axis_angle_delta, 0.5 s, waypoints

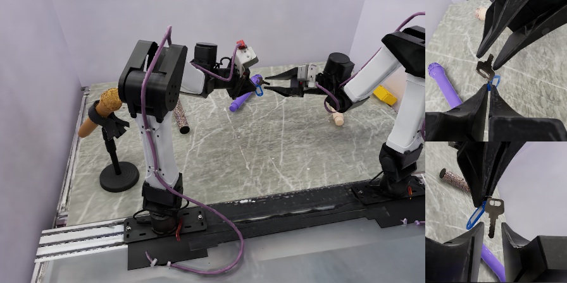R 329 -48 181, 23 97 6, 58 -18 80, 24. L 328 2 176, 21 -96 -19, -94 -15 -29, 5. Camera -489 273 687, 75 -13 -65, -18 -98 -1

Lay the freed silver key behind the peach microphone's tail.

right position: 0.1 0.0 0.0; rotation: 0.04 -0.51 -0.86 0.2; gripper: 0.0
left position: 0.0 0.0 -0.1; rotation: 0.36 0.90 -0.23 0.1; gripper: 0.0
